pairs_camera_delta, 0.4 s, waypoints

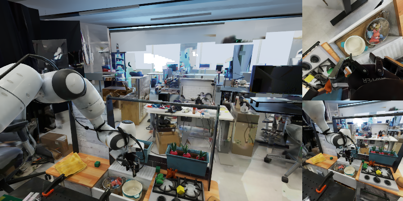R -126 452 901, 2 97 26, -66 -18 73, 72. Camera 840, 0 -97 -26

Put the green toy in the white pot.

position x=+175 y=-63 z=-27 rotation rx=-0.3 ry=-9.2 rz=-1.2 grip=+10
